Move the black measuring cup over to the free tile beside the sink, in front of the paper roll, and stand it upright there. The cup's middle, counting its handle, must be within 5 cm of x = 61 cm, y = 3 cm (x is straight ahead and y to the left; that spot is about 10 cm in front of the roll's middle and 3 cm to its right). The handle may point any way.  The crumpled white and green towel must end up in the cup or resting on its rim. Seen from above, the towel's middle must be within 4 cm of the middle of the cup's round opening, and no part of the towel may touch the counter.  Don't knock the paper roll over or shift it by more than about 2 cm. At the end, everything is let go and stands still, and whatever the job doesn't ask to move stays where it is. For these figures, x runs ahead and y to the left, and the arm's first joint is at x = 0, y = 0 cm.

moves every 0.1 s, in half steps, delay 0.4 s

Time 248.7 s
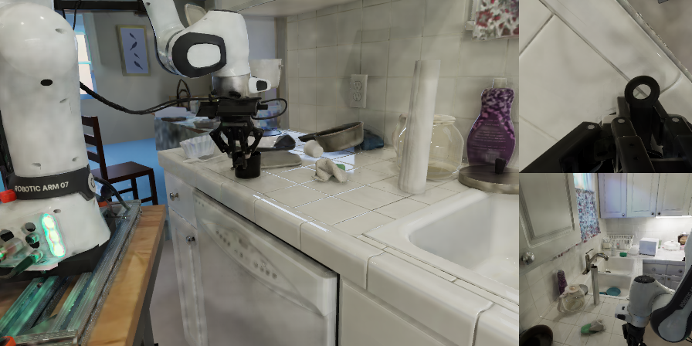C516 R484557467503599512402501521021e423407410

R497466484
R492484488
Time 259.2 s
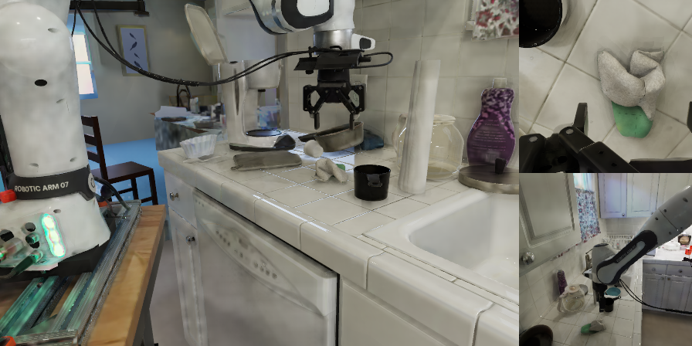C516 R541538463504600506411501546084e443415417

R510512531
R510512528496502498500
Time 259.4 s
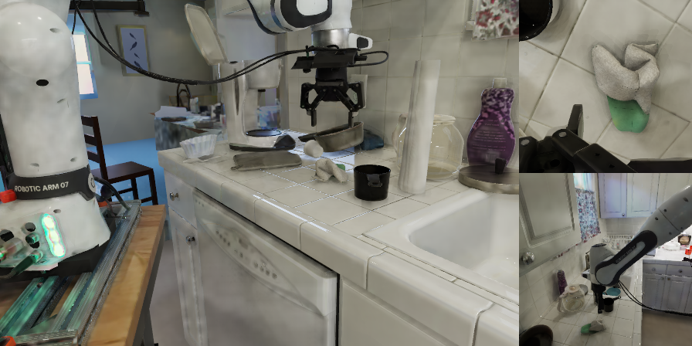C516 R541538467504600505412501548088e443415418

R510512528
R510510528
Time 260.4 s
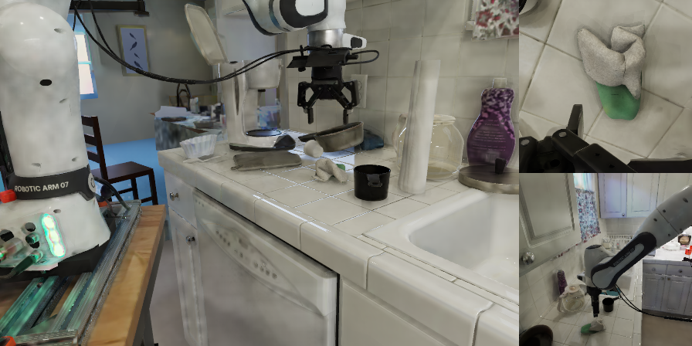C516 R540537472505600504414502551088e444416420

R505506503
hold
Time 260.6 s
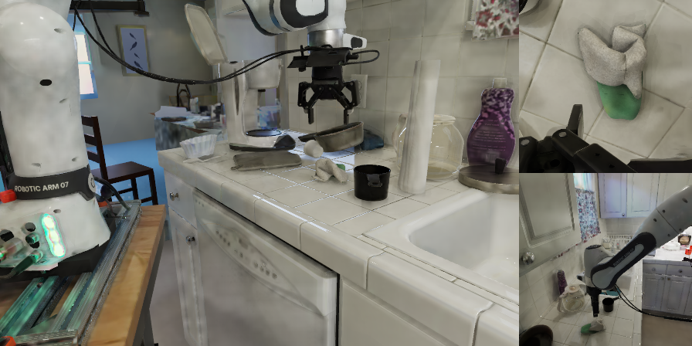C516 R540537473505600504414502550088e444416420

hold
R499496498
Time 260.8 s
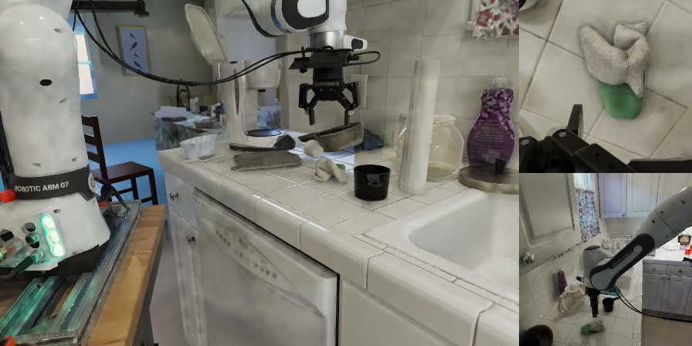C516 R541538473505600503413503550088e445417421

R497496497
R497496497
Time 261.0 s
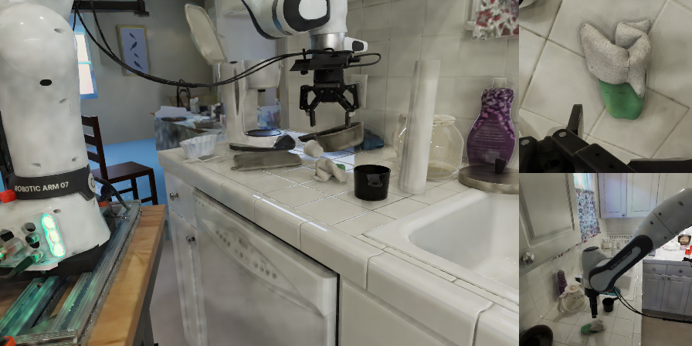C516 R542539474505600503413503550088e446418422

R497496497
R497496497
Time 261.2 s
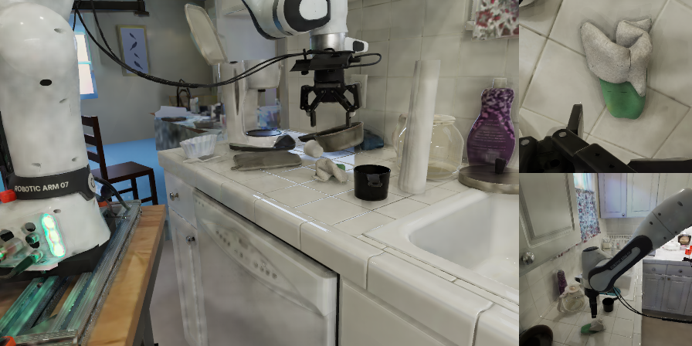C516 R542539474505600503413503550088e446418422

R497496497
R497496497
R497496497
R496496498
R496498498
R496500498
R496500498
R496502498
R496502498
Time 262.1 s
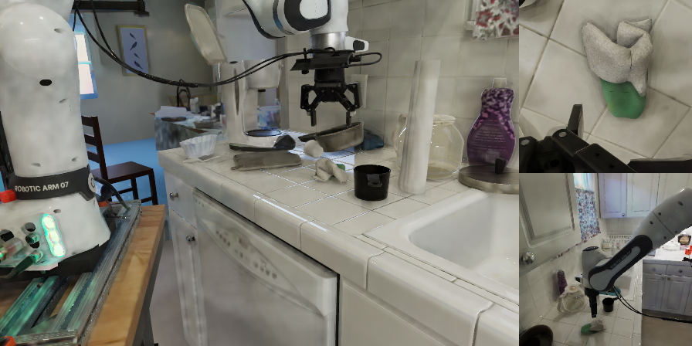C516 R542539474505600503413503550088e446418422

R500532500497496503500
R505560503497492505500
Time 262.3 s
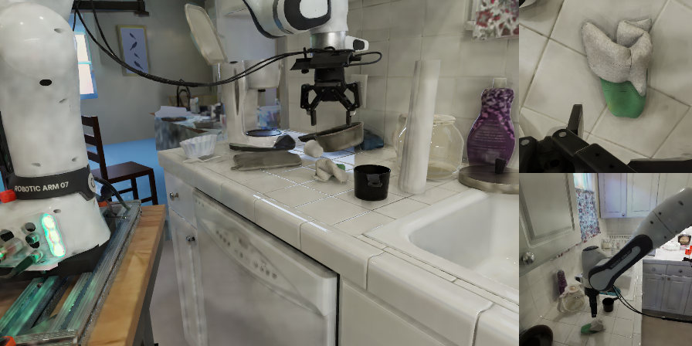C516 R542539474505600503413503550088e446418422

R510572505497490505500
R518592509497486505500
R526602512495484504500
R534592516498486501500
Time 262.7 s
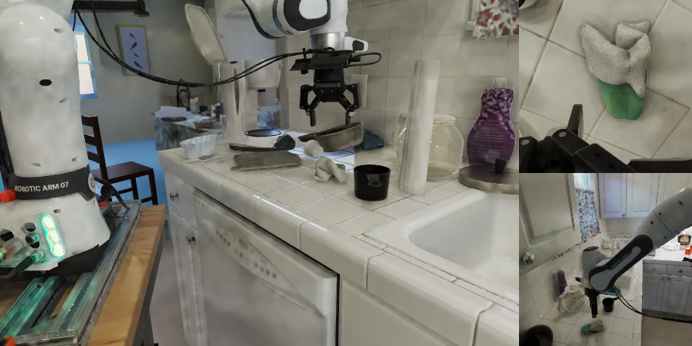C516 R541540473504600502413503550088e446418422

R535598517500488500500
R535602517502492499500
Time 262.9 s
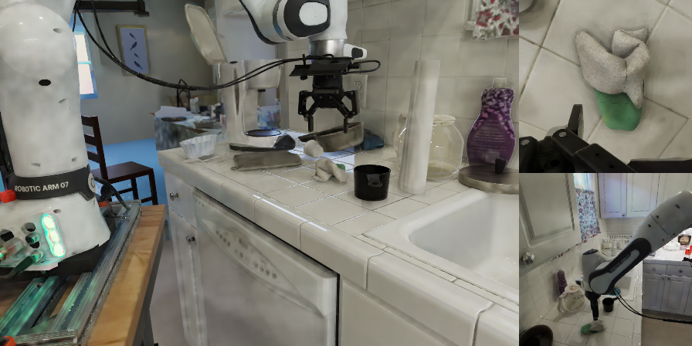C516 R540544473502600501412501548088e448419423

R533582517503494497500
R530570517505496496500
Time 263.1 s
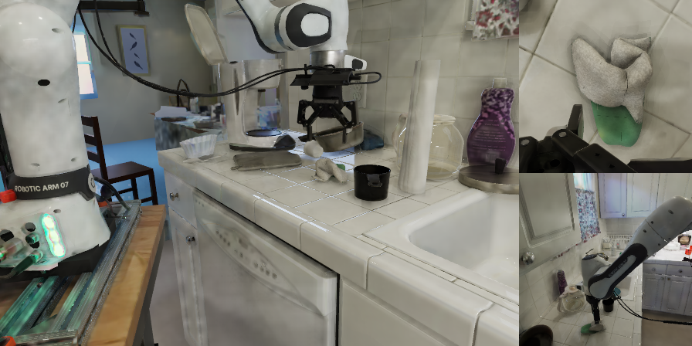C516 R539550472500600499411500546088e450422425

R527558516505496496500
R527546516505496496500
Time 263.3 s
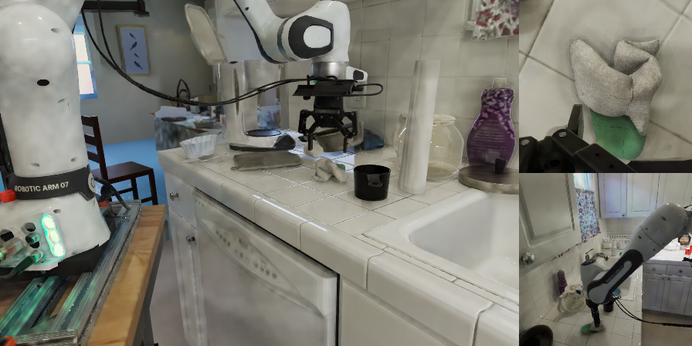C516 R540556473499600498410500544088e453425427

R526538515505496496500
R526530515505498496500
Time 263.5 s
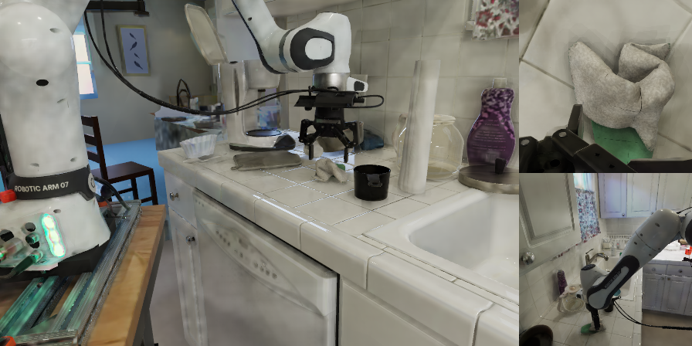C516 R540563473499600498410500543088e457428428

R523526515505498496500
R523522515505498496460
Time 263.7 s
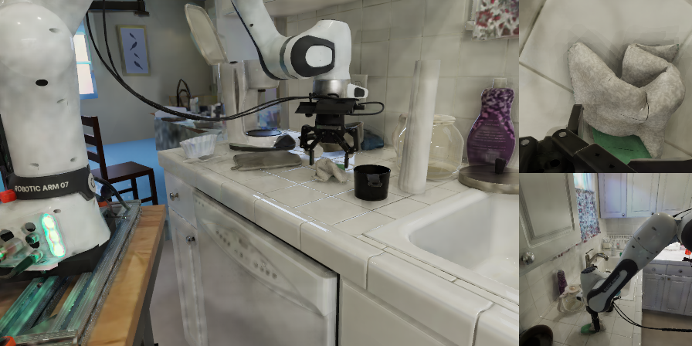C516 R541565473499600498410500543088e458429429

R522520513505498496460
R522518513505498496460
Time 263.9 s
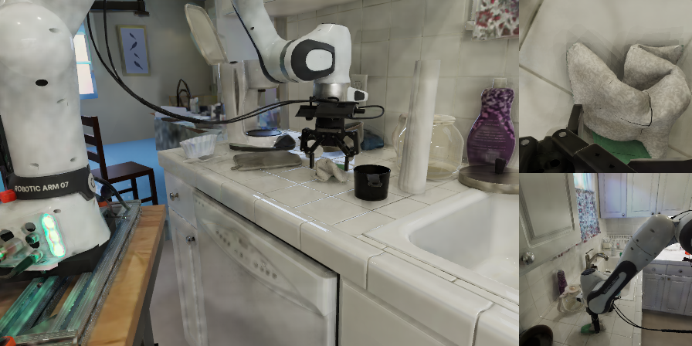C516 R541567473499600498410500543088e458430430

R519518513503498497460
R515522511504498499460
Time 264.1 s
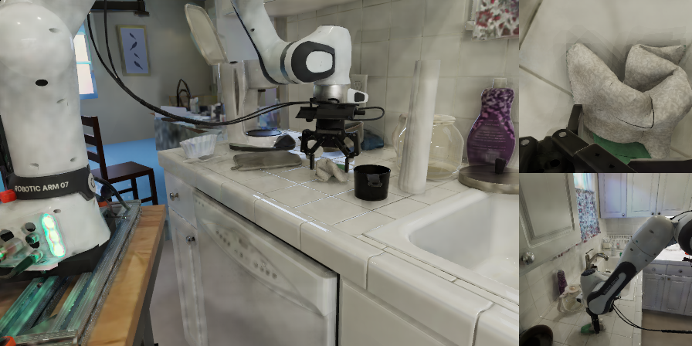C516 R541568473499600498410500543086e459430430

R512524508503498500460
R512522508503498500460
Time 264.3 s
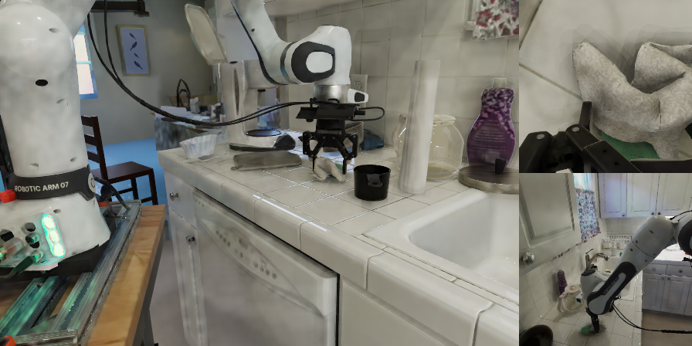C516 R542568473500600498410500543070e459430430

R512520508502498499460
R511518507
